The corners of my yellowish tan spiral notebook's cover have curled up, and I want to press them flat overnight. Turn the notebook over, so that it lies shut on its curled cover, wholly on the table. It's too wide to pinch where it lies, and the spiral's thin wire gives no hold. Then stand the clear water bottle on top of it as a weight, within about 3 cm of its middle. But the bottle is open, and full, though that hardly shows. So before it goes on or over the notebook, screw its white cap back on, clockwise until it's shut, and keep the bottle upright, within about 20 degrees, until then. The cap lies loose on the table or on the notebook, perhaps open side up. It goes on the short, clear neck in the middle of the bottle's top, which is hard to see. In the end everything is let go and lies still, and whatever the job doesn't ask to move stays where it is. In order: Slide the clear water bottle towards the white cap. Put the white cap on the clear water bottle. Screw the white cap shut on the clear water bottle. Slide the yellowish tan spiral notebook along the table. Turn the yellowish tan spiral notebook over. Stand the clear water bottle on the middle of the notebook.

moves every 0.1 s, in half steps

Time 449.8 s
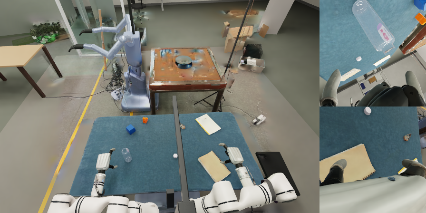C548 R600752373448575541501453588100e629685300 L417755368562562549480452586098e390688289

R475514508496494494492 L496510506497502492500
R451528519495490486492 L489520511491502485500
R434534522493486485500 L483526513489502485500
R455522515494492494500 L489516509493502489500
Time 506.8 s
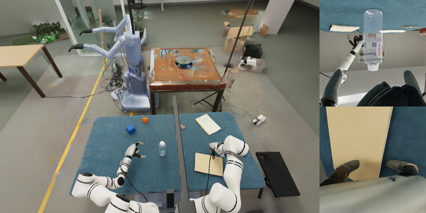C548 R601800391496588453508547588052e596678347 L463773391593525526473500596093e401703316

Re492498503
hold
hold
hold
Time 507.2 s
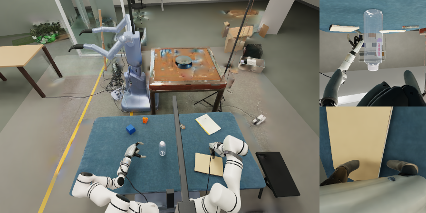C548 R600800391496588453508547588052e595678348 L463773391593525526473500596093e401703316

hold
hold
hold
R498468504
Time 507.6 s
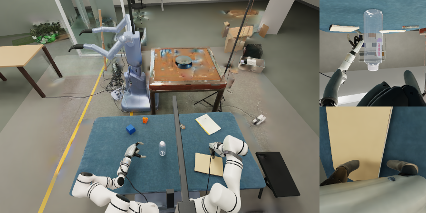C548 R600799391496588453508547588052e594676348 L463773391593525526473500596093e401703316

R495438508
R471428516506492500500
R447438512510484503500
R429454509512480505500
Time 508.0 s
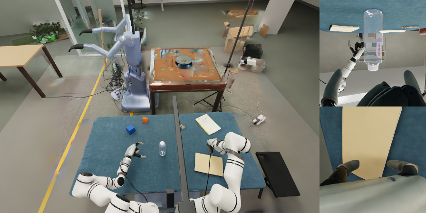C548 R593787393498590456501544590052e593667346 L463773391593525526473500596093e401703316

R433462512512480505500
R433468510512480505500
R433468512512480505500
R433468512512480505500
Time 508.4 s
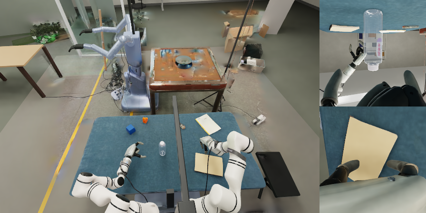C548 R581781394501593463488537592052e594663345 L463773391593525526473500596093e401703316

R433468512512482505500e486482499
R433468510512482505500e482484501
R435468510510478503500
R437470510510480503500
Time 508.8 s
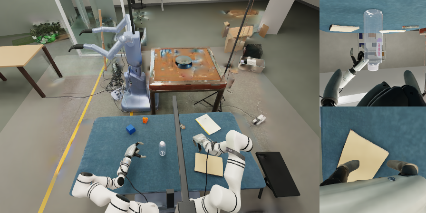C548 R566775396503596471473529592052e591660345 L463773391593525526473500596093e401703316

R433468512512480503500
R431468509512482505500
R433468510512482505500
R433468510512480505500
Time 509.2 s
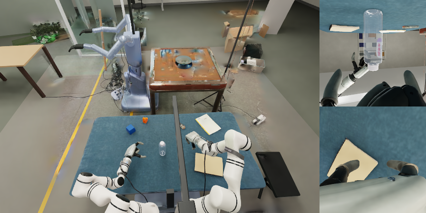C548 R553769398503598479460521589052e589659345 L463773391593525526473500596093e401703316

R433468510512480505500
R433468512512480505500
R433470510510480505500
R431470509510480505500
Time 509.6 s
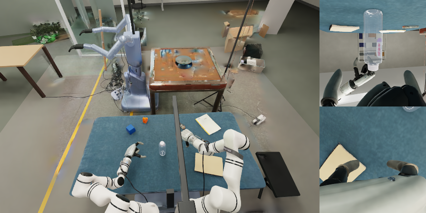C548 R540763400503599486448513584052e587658345 L463773391593525526473500596093e401703316

R431470509512480503500
R431468509512480503500e476494506
R431468509512480505500
R435470510512482505500
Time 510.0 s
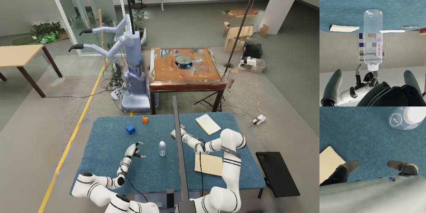C548 R526757401502600495436505577052e583657347 L463773391593525526473500596093e401703316

R431478507508484505500
R427482509508486503500
R433486510506488502500
R460492505502494502500
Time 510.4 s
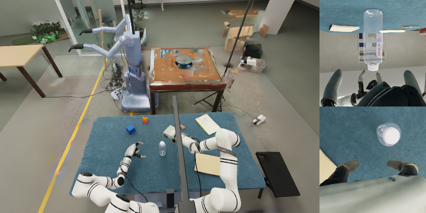C548 R514754403500600499430501571052e579658348 L463773391593525526473500596093e401703316

R470500504
R468504504
R466506504
R474504504
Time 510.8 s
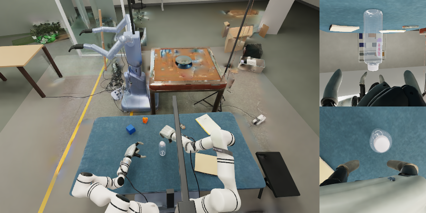C548 R507754403500600499429500571052e573659350 L463773391593525526473500596093e401703316

R480504505
R484502505
R486502503
R486502503
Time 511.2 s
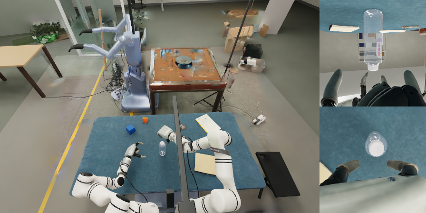C548 R504755404500600499429500571052e570660350 L463773391593525526473500596093e401703316

R486502503
R488502503
R494502502
hold
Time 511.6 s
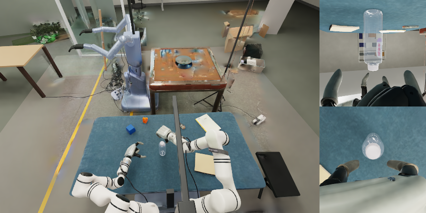C548 R502755404500600499429500571052e567660351 L463773391593525526473500596093e401703316

hold
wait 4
R493512491
R487524485
R487526481
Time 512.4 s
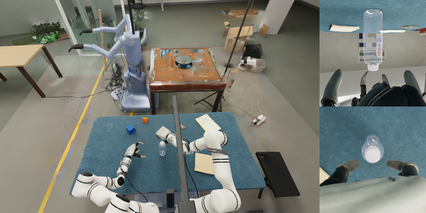C548 R501757403500600500429500571052e566662351 L463773391593525526473500596093e401703316

R493522487
R494520494
R496520496
R498512498
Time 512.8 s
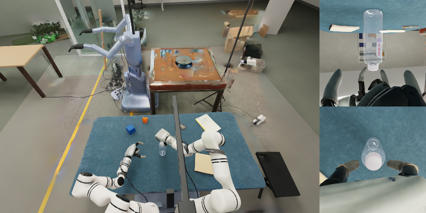C548 R499761401500600499429500571052e564665352 L463773391593525526473500596093e401703316

R500510500
R500512502
R500516500
R500514500
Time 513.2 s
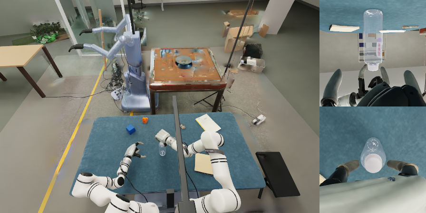C548 R499764401500600499429500571052e564668353 L463773391593525526473500596093e401703316

R500508500502500500460
R500502500502500500460
R500500498500500500466
R500500498500498500472
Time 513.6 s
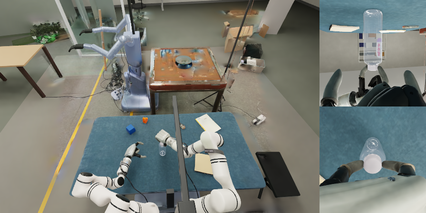C548 R499765401500600500430500571033e564669353 L463773391593525526473500596093e401703316

R500500498500498500472
R500500498500500500472
hold
hold
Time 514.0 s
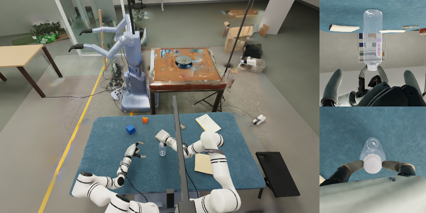C548 R499765401500600500429500571033e564668353 L463773391593525526473500596093e401703316

hold
hold
R510480497
R522458493
R544456495
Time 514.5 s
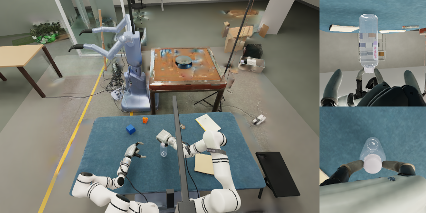C548 R503761399500600499429501570033e567665352 L463773391593525526473500596093e401703316

R561468494
R553484492
R555488494
R563490492
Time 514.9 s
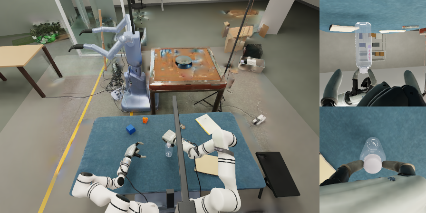C548 R512759397500600499429501570033e576661350 L463773391593525526473500596093e401703316

R573494489
R546492495
R546492495
R557492492
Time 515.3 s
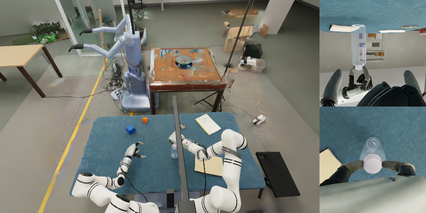C548 R525758393500600499429501570033e588660346 L463773391593525526473500596093e401703316

R575496489
R549494493
R549494493
R557492490
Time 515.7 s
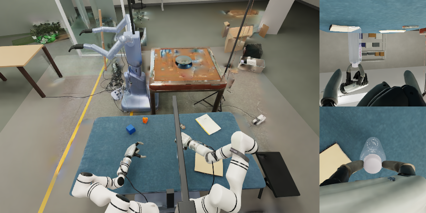C548 R536758390500600499429500570033e597660341 L463773391593525526473500596093e401703316

R575496489
R546494495e526490476
R546494495e522488475
R557492490
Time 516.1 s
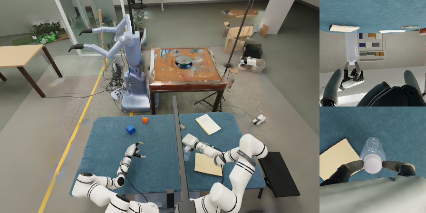C548 R547758387499600499429500570033e604658335 L463773391593525526473500596093e401703316

R577496489
R552496495
R550496495
R559494490
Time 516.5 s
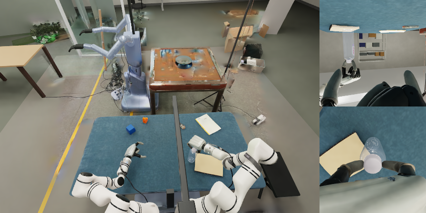C548 R558758384499600499429500570033e610657328 L463773391593525526473500596093e401703316

R577494489
R552494497
R550494497
R557492492
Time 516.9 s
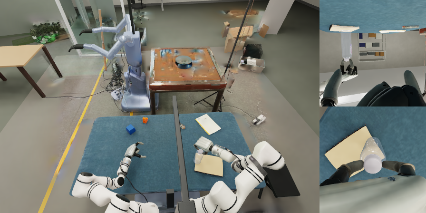C548 R570758381499600499429500571033e614656323 L463773391593525526473500596093e401703316

R575496489
R550496495
R540496497
R538494497
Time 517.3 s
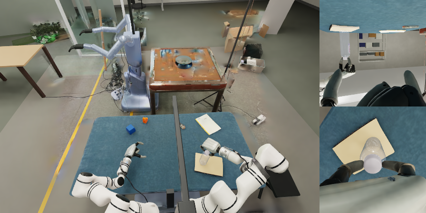C548 R580759378500600499429500571033e615655320 L463773391593525526473500596094e401703316

R544498495
R534498498
R522496499
R516498499
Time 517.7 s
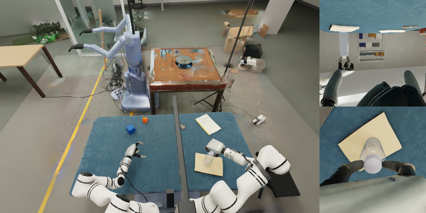C548 R587759377501600499429501571033e616656319 L463773391593525526473500596094e401703316

R514500499
R514502501
R512502501
R510502501
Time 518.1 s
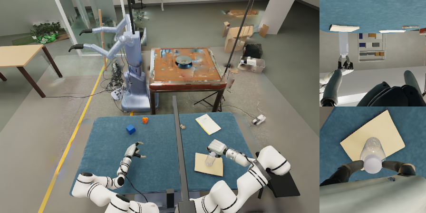C548 R590760376501600500429501571033e617657318 L463773391593525526473500596094e401703316

R510502501
R506500502
R502496504
R498494504
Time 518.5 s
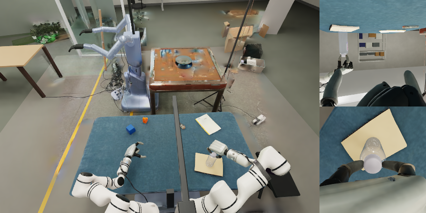C548 R591761376501600499429501571033e618658318 L463773391593525526473500596094e401703316

R498494504
R500494504
R500494504
R500496504
hold
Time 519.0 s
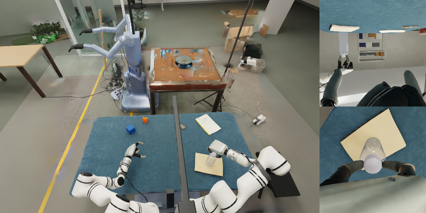C548 R591761376500600500429500571033e618658318 L463773391593525526473500596094e401703316

hold
R500504502
R500508502
R498512500
R498512500
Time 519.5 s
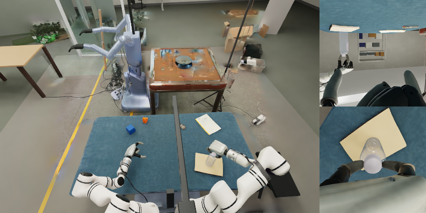C548 R591762376500600500429500571033e618659319 L463773391593525526473500596094e401703316

R498512500
R500514500
R500500500
R500500500
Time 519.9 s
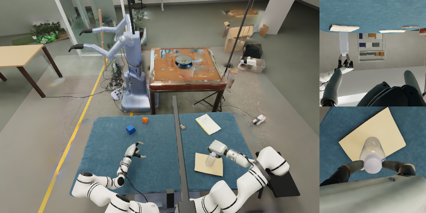C548 R591762377500600501429499571033e618660319 L463773391593525526473500596094e401703316

R500502498
R500504496
R500504496
R500504498500500500529
R500504498500500500529
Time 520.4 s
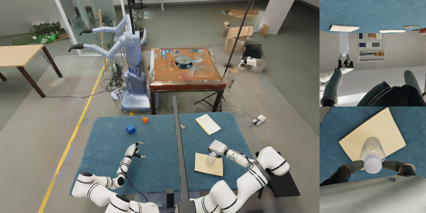C548 R591762377500600501429499571040e618660319 L463773391593525526473500596094e401703316

R500502498500500500524
R500502498500500500507
hold
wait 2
R502474500
